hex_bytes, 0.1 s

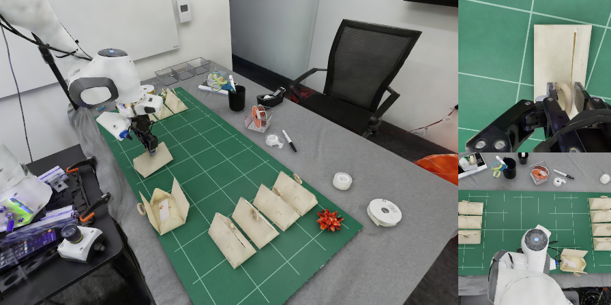R -311 546 624, 1 100 1, -71 0 70, 25. Camera 627, -4 68 74, 100 5 0

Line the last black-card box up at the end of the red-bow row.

83675975B7FB80675EFED
